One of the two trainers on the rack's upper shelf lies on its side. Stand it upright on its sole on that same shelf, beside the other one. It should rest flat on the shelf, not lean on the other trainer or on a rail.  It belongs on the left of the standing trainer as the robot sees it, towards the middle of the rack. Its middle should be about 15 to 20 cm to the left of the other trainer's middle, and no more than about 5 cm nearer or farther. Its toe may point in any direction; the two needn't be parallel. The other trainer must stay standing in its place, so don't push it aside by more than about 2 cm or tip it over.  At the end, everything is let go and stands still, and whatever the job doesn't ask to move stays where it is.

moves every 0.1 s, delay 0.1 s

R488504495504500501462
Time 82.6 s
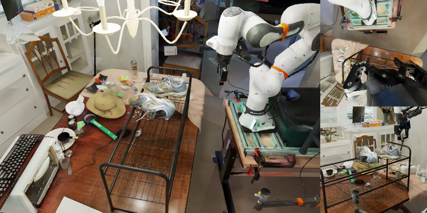C540 R572657490505599515495515401088e680603518

R475508490507500501462
R463512486511500502465
R454513484514500502475
R449512483514500502485
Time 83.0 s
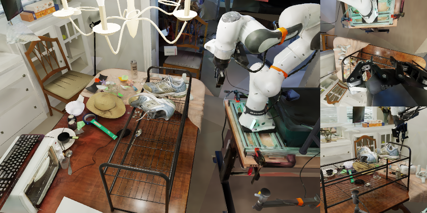C540 R566660487502597523497523403056e675600516

R458506488510501501495
R457505488510501501500
R455505489512501502500
R451506487514501503500
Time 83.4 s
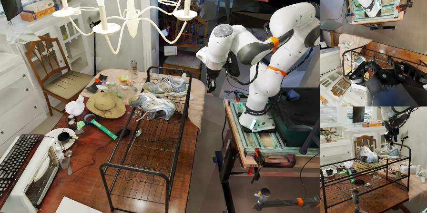C540 R556664484502595532497532405050e663597513

R460505488510501502500
R458507486510501502500
R455508487511501502500
R451509486514501503500
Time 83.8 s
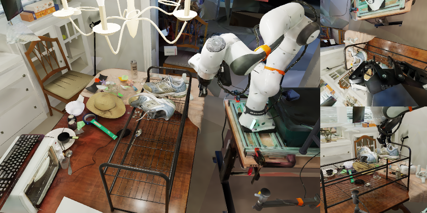C540 R544668480498589545497545411050e647595511

R462507488511502501500
R461509488511502500500
R459509489512502501500
R454510488515502502500
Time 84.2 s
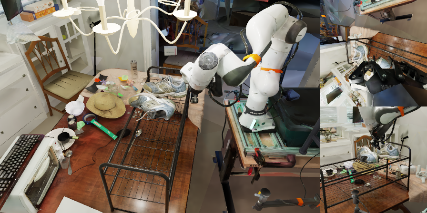C540 R534672477495582556497556417050e631597510

R464508489511502501500
R463512486511502501500
R461513487513502501500
R459512487515502502500
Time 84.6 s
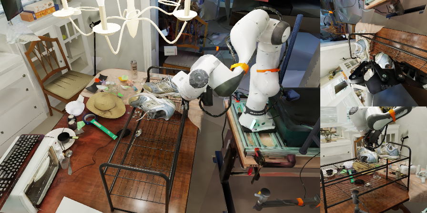C540 R523676475493574567496567426050e613602508

R456517486517502502500
R455520487518503503500
R459519489517503502500
R463519491516503502500
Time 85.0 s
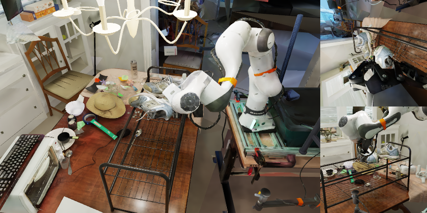C540 R512682472489560579495579439050e598612502

R468515493514503502500
R472510495512503503500
R477505496510503503500
R481502497509503502500
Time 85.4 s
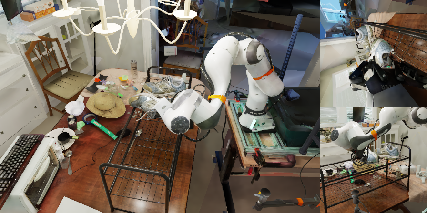C540 R503688470488549586494586450050e589623494

R487498498506503501500
R489497499506502501500
R490497500506502500500
R490497501506501500500
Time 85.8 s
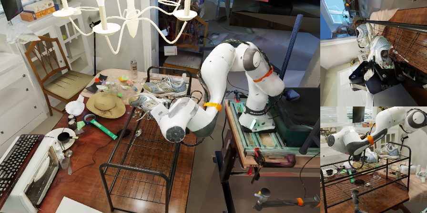C540 R501690470488545589491589454050e586628490

R489498501507501500500
R489498501507501500500
R491497501506501500500
R494496500504501499500
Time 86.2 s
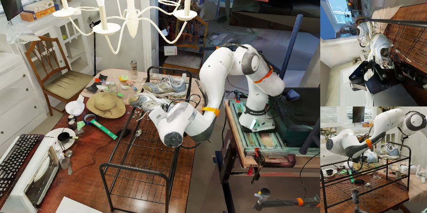C540 R498691470488539591490591459050e585632488

R496494500503501499500
R497492501
R497491502
R497491502
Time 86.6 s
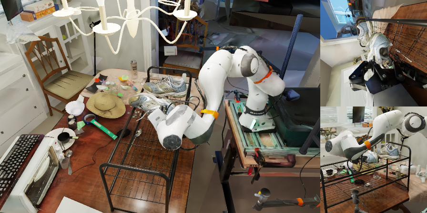C540 R498691470488539592490591460050e584633487

R497493501
R498497500
hold
hold
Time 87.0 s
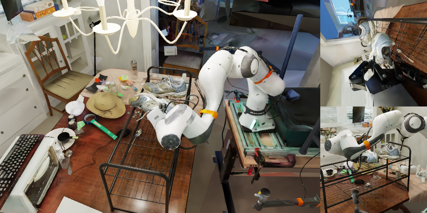C540 R497690470489537592491592462050e584634486

hold
hold
hold
hold
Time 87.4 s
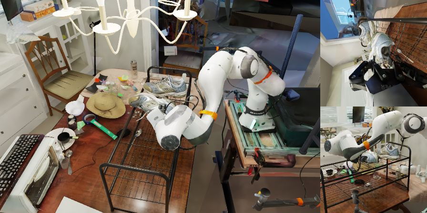C540 R497690470489537592491592462050e584635486

R502504509501503499500
R504509518503507498500
R504513526504509497500
R503516527503509497500
R503517525501508497500
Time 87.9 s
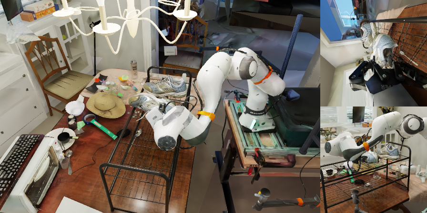C540 R497691475494533594490594467050e583636486

R504513518499506498500
R505510515498504499500
R506508512498503499500
R506508511498502500500
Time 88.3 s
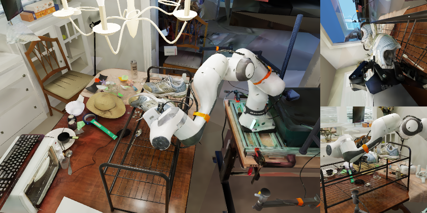C540 R497694480499531595490595469050e581638487

R506508512
R507508511
R507508512
R506508513
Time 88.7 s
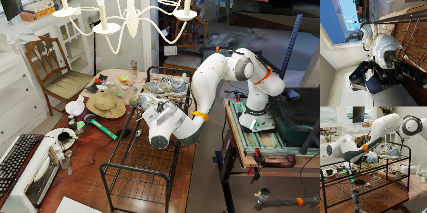C540 R497695482501530595491595470050e580638488

R506507512497501501500
R506506510497500501500
R506505507497500502500
R506504505497500502500
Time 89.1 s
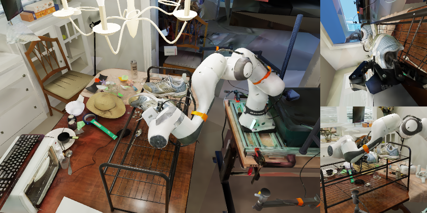C540 R497696484502530596492595471050e580638489

R506504504496499502500
R506504504496499502500
R506503505497499502500
R506502504
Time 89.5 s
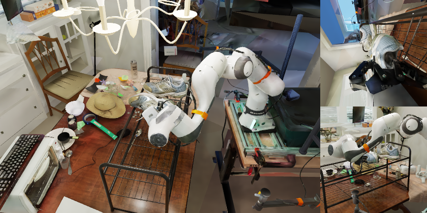C540 R497696485501532595490594468050e580636490

R505504503
R504506500
R502506498
R501504498
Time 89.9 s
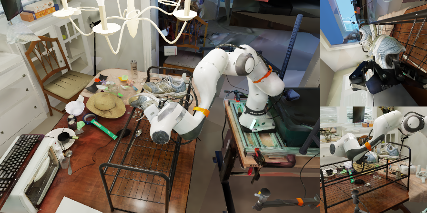C540 R499696486500533594489594467050e581633492

R499501498
R498500499
R497500499
R497500500
R497499499
R497499499
R498500498
R498500498
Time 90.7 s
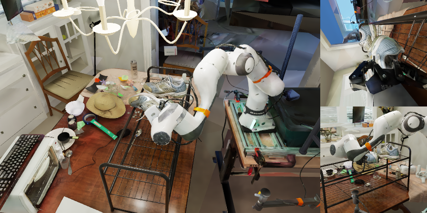C540 R499696486500533594489594467050e581633492

R498501499
hold
hold
hold
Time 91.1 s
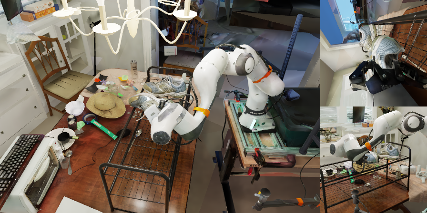C540 R498696486500533594489594467050e581633492

hold
hold
hold
R500498499
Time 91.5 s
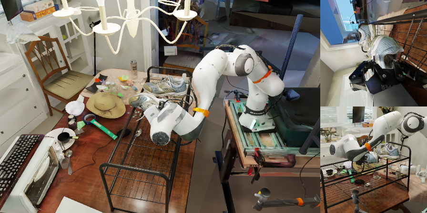C540 R498697486500533594489594467050e581634491

R501498499
R501498499
R501498499
R501498500501500499460
R501497500501500499460
R501497501501501500460
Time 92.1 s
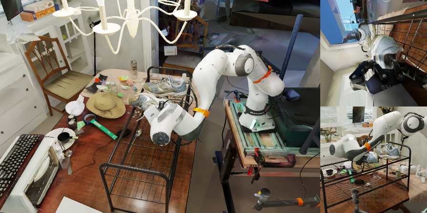C540 R498697485500533594490594467038e581634491

R501498501501501500463
R501498501500501500472
R500502498499500500476
R500494497498499500478
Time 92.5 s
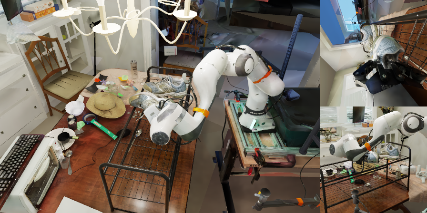C540 R498695486501531595489595469022e581634491

R500485497497499500479
R502478498489499503479
R504472499482499505490
R508472502475499507481
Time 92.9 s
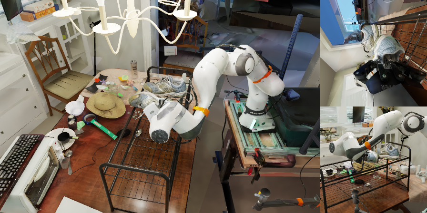C540 R498692485501536593488593464018e583630493

R512473508472498509482
R517478514472499511484
R522485518473499512486
R527491522475500512488
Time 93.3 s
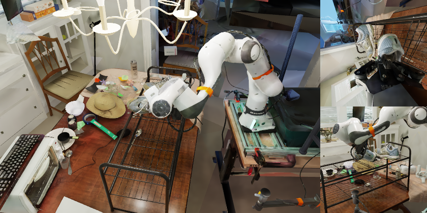C540 R497686485498560580484579441013e589620501

R530495525477501513488
R533498527477502513488
R535501528477503513490
R535502528478503512490
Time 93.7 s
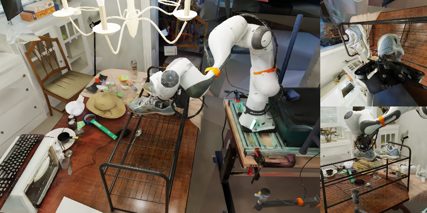C540 R500685488490581557478554419012e605605512

R534502527480503511490
R530501525485503509490
R526501524486503509490
R523501521487502508490
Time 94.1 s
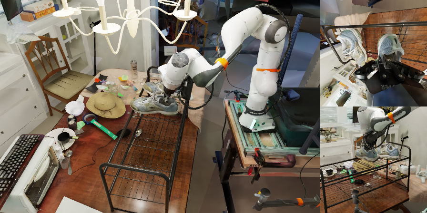C540 R506686491484590541474536411012e621598515

R520501519486502508490
R518500519488503507490
R517500519487503508490
R516500518485503508490
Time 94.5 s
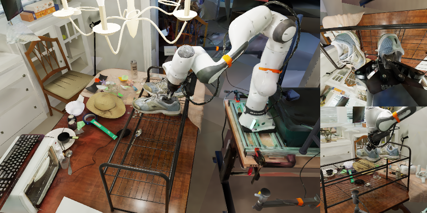C540 R508688493480594528473523407012e630596514

R515499516489503507490
R513497516493503506490
R511496513497503505490
R509496510498503504490
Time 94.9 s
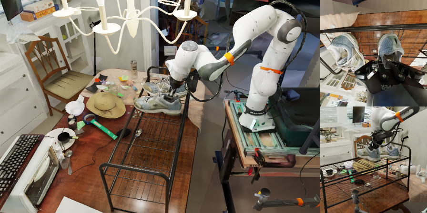C540 R510688495478595521472514405012e636595514

R508496509498504503490
R507496509498504503490
R506496509498503503490
R504496508499502502490
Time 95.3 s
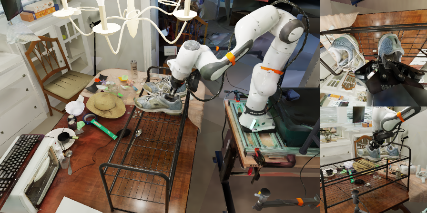C540 R511688496476595519470512405012e639595514

R503498505
hold
hold
R498501498
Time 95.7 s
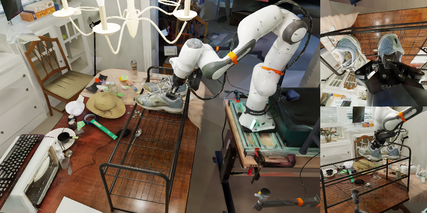C540 R512687497475595520469511406012e641595513

R497501498
R497501498
R497501498
R497501498
R497501498
R497501498
R497501498
R498500498
R498499499
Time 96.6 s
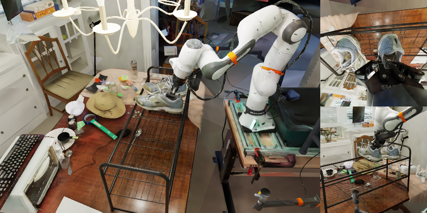C540 R512688497475595519469511406012e641595513

R498499499
hold
hold
hold
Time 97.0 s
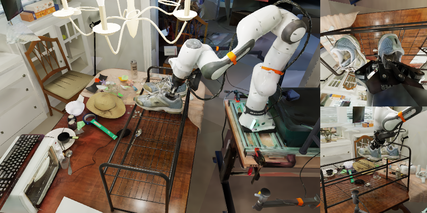C540 R511687497475595519469511405012e640595514

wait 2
R501502500
R501505499
R501506499
R501508500
R500510500
R500509501
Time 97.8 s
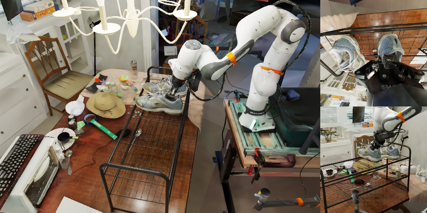C540 R512689496476595519470511405012e639595514

R499510501
R499511501
R500509502
R500510503
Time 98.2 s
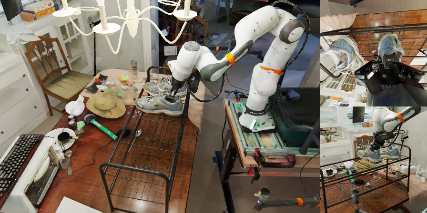C540 R511691495477596518470511405012e638595514

R501511503502502502490
R501511504502502502490
R502512503502502502490
R502512503501502503490
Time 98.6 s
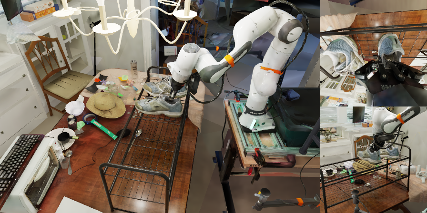C540 R511693495477596518471511405012e636595514

R502511504501502503490
R502511504501502503490
R502511504502502502490
R502510504502502502490
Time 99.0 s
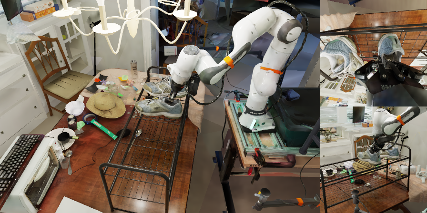C540 R511695495476596518471511405012e636595514

R502512504502502502490
R502514504501502502490
R502514504501502502490
R502514503501503502490
